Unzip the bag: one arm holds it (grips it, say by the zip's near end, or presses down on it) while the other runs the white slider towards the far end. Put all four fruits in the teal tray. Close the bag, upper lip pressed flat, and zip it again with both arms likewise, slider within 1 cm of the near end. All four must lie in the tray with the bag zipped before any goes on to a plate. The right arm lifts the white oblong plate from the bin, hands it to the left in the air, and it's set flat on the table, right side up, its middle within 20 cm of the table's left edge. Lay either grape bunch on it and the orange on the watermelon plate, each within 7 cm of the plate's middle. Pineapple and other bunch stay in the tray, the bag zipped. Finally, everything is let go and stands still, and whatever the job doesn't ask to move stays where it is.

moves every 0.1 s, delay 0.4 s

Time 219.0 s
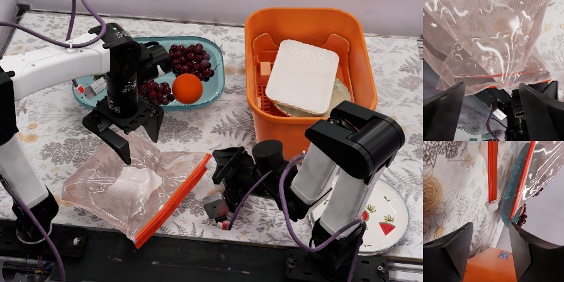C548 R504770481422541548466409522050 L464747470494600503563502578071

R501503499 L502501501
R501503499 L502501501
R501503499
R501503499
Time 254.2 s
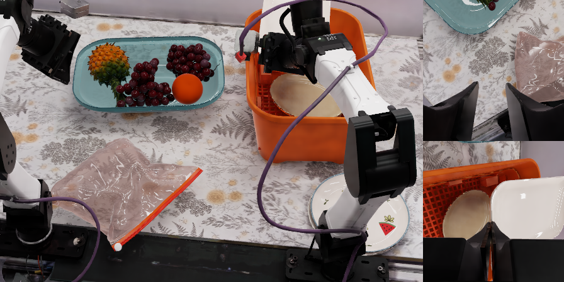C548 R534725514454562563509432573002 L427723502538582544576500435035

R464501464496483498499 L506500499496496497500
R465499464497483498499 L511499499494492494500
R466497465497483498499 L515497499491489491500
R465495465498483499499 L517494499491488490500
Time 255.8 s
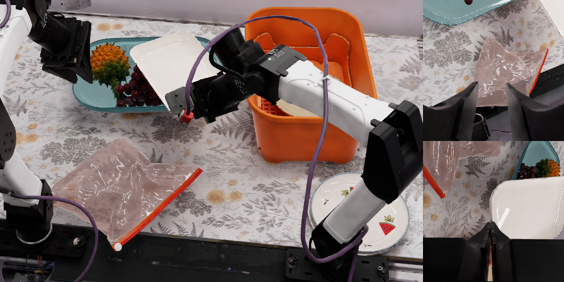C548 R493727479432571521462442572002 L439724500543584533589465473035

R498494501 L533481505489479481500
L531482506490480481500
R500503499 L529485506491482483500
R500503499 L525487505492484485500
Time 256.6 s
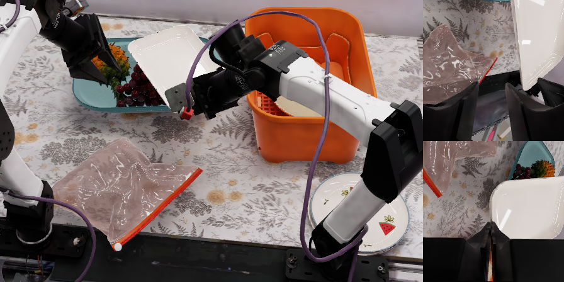C548 R493724479432570521461441571002 L454720498553579529577440522035

L516488501498493490500
L516488501498493490500
L513487501501495492500
L510487501503497493500
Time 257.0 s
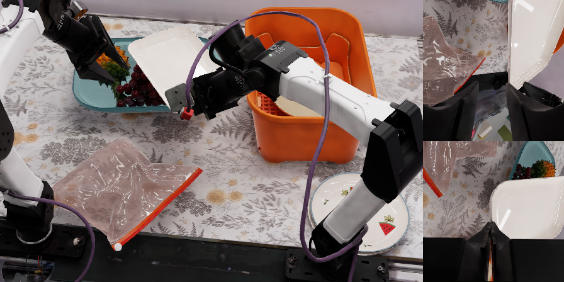C548 R493724479432570521461441571002 L457720499555578529571438532035

L507487501504499495500
L506488501505500496500
L506488500505501496500
L506488500505501496500
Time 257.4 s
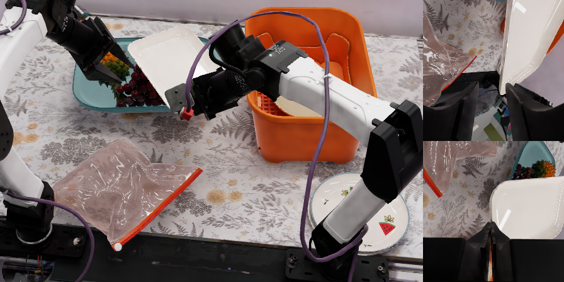C548 R493724479432570521461441571002 L459720499556577529567437539035

L505489500505501497500
L503493500503501498500
L501497501
L500499501
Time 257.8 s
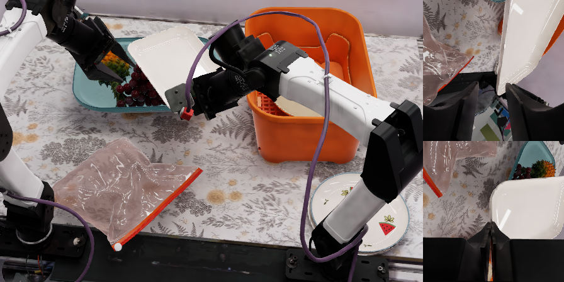C548 R493724479432570521461441571002 L459719499557576530565435539035

hold
hold
hold
L505509506501500500500
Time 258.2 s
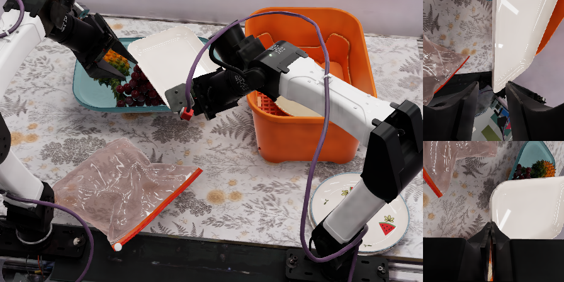C548 R493724479432570521461441571002 L460717499559574532564433536035

L509515510
L510517511
L510520511
L509519512
L508519511500498501500
L507517509
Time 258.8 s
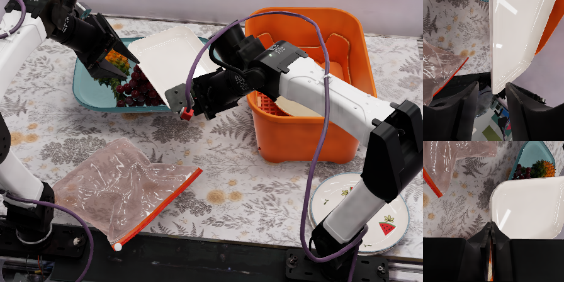C548 R493724479432570521461441571002 L462719500560573532564432535035

L505516509501498502500
L504515509500498503500
L504516509500498503500
L504517508499498503500
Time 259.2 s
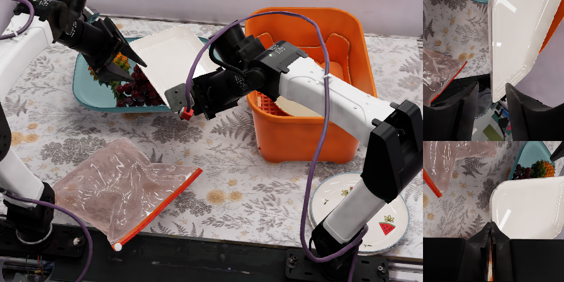C548 R493724479432570521461441570002 L465722502562572532563431534035

L503517507499497503500
L501514506499497503500
L499512505499497503500
L498510505499498503466
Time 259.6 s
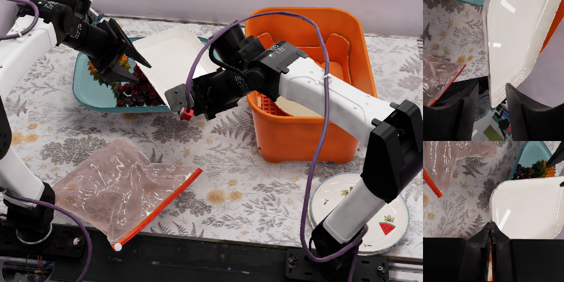C548 R493725479432570521461441571002 L467724503562572532563430533035

L498511504499498503466
L498511503499498503478
L499509503499498502500
L499508503
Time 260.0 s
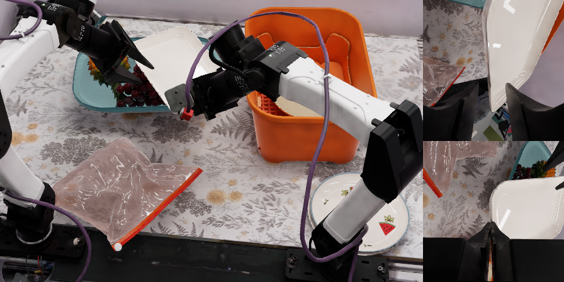C548 R493725479432570521461441571002 L468725503562571533563430533023

L499506504
R499498500 L499504504
R499498500 L499503503
R499497500 L499502503
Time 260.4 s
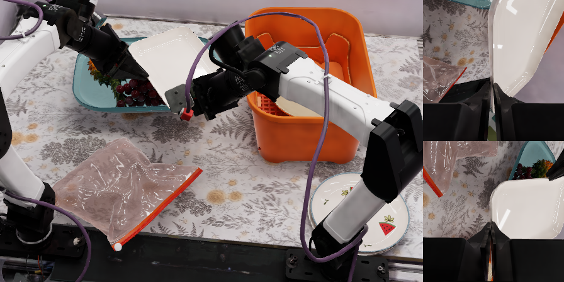C548 R493725479432570521461441571002 L468726503561572532564431534002

R499497500 L499501503
R499497500 L499501503
R499497500 L498501502
R499497500 L498500502
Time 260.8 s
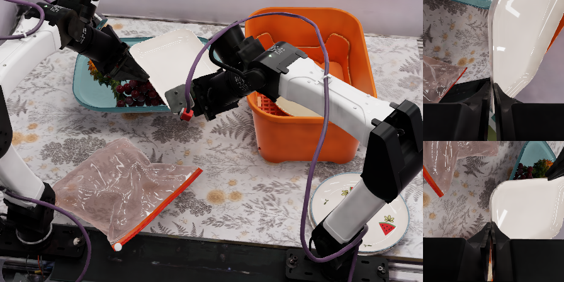C548 R493725479432571521461441571002 L468727503561573532564431535002

R499497500 L498500502
R499497500 L498500502
R499497500 L498500502
R499497500 L499500502
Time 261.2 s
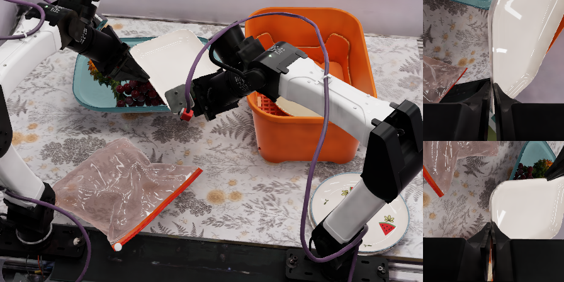C548 R493725479432571521461441571002 L468727504560573532564432535002

R499497500
R499498500
R499498500 L499499502
R499498500
R499498500 L499499501501500501515
R499498500 L500499501501500501515
R500498500 L500499500500500500513
R501499502 L502498494498502498500
R503500503 L503497491497503497500
R503500503 L504497491497503497500
R503500503 L504497491497503497500
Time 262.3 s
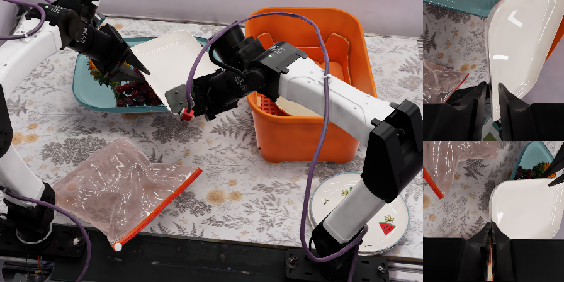C548 R492725478431570519460441571002 L467728506557574537565433535016

R503500503 L504499492497503498500
R503501503 L504501495497502498500
R503502502 L505503497
R502502501 L505505499
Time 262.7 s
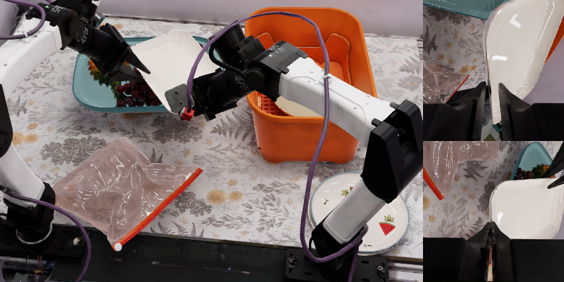C548 R492724478431569519460441570002 L467728506558573536565432535016

R502502500 L504505500
L504505500
L504504499499500500485
L504503499500500500485
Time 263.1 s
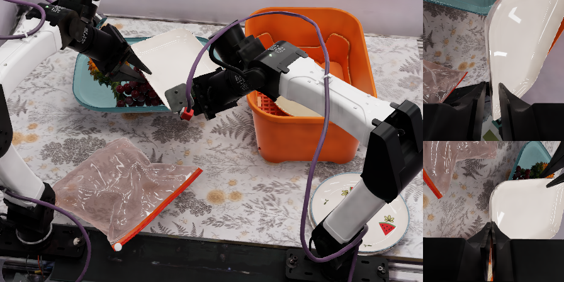C548 R493724479431570521461441570002 L468728505559573534564432535016

L504503499500501500491
L503503499
L503502500
L503502500
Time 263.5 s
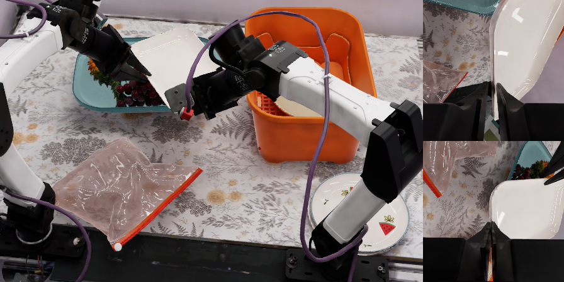C548 R493724479432570521461440570002 L468728505559573534564432535004

L502501500
hold
hold
R498499500
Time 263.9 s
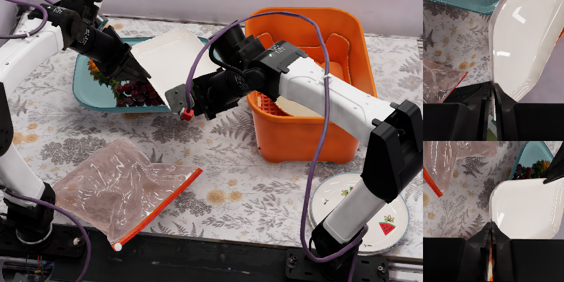C548 R493725479432570521461441570002 L468729505559574533564432536004

R498499500
R498499500
R498499500
R498499500
R498499500
R498499500
hold
R498499501
R498499501
R498500501500500501529
R498500500500500501529
R499501500499500501525
R504509495496499497500 L500498501
R505510495496499496500 L500498501
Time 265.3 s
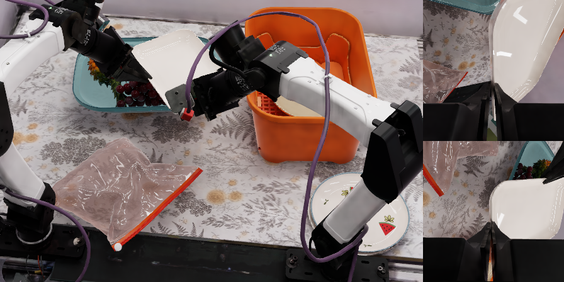C548 R492723480431569522462439570017 L469729505559574533565432535003

R505510495496499496500 L500498501
R505510496496500496500 L500498501
R506510496496500496500 L500497501
R506510497497501496500 L500497501
